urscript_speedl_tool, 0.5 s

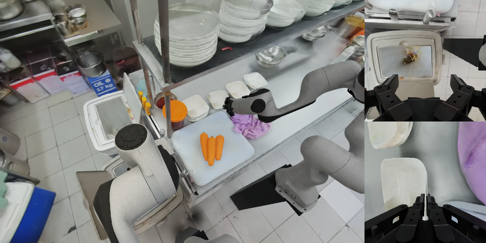R 300 896 653, -22 80 56, 29 60 -74, 3. L -99 650 155, 1 100 -1, 54 -1 -84, 85. Camera 946, 2 86 51, 100 -2 0

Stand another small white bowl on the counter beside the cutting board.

speedl(in_tool([-0.001, 0.000, -0.001, 0.01, -0.01, 0.00]), a=5) # right
rq_move(194) # right
speedl(in_tool([0.000, 0.000, 0.000, 0.00, 0.00, 0.00]), a=5) # left
rq_move(0) # left
